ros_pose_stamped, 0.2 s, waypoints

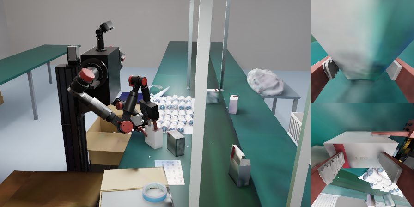R 333 -140 130, 16 13 -98, -64 77 0, 61. L 315 -106 60, 60 -73 -34, -77 -63 0, 57. Camera 530 -1771 871, -10 93 -34, 99 11 0
right_pose: {position: {x: 0.3329, y: -0.1403, z: 0.1296}, orientation: {x: -0.337, y: 0.936, z: 0.037, w: 0.097}}
right_gripper: {position: 0.0609}
left_pose: {position: {x: 0.3151, y: -0.1060, z: 0.0601}, orientation: {x: 0.741, y: -0.350, z: 0.518, w: 0.245}}
left_gripper: {position: 0.0573}

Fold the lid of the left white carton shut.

right_pose: {position: {x: 0.3326, y: -0.1407, z: 0.1342}, orientation: {x: -0.337, y: 0.936, z: 0.037, w: 0.094}}
right_gripper: {position: 0.0615}
left_gripper: {position: 0.0541}
